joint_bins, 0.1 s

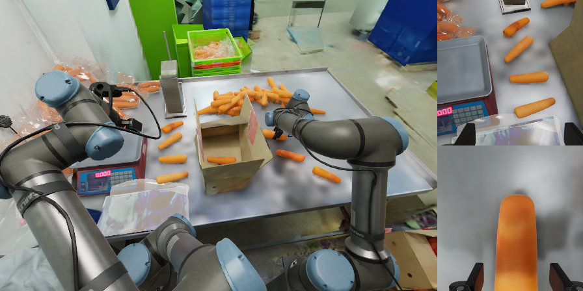R joints -83 -132 -81 -52 102 112, 739 -284 31, 5 20 -98, -97 24 0, 68. L joints -45 -53 -110 -86 72 41, 370 365 429, 48 1 -88, 0 -100 -1, 88. Camera -112 24 935, 64 3 -77, 3 -100 -1

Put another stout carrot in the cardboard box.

128 127 128 129 128 128 185 128 128 128 128 128 128 255
